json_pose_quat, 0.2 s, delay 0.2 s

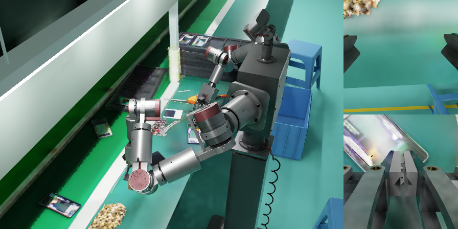R 271 -124 33, 24 50 -83, 91 -43 0, 4. L 314 470 119, 0 1 -100, 0 -100 -1, 82. Camera -254 1518 1251, 31 -77 -56, -93 -37 0
{"right": {"position": [0.271, -0.124, 0.033], "rotation": [0.155, -0.808, -0.513, -0.245], "gripper": 0.004}, "left": {"position": [0.314, 0.470, 0.119], "rotation": [0.006, -1.000, 0.001, 0.000], "gripper": 0.082}}

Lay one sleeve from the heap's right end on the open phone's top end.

{"right": {"position": [0.271, -0.124, 0.027], "rotation": [0.155, -0.809, -0.511, -0.245], "gripper": 0.018}, "left": {"position": [0.312, 0.472, 0.118]}}
